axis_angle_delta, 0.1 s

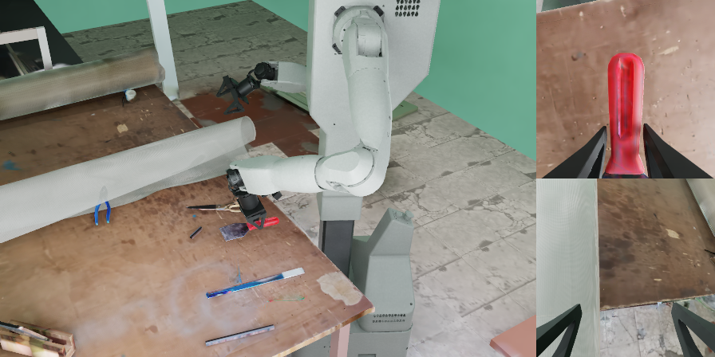R 446 -243 208, 80 1 -60, 31 -86 40, 89. L 320 338 64, -27 -7 -96, -31 95 1, 35. Base. Camera 336 1878 1297, -3 -82 -56, -100 3 0

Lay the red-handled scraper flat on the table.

left position: 2.3 -3.5 -1.0; rotation: -0.76 -0.34 0.55 1.4; gripper: 0.0
base: 0.0 0.0 0.0
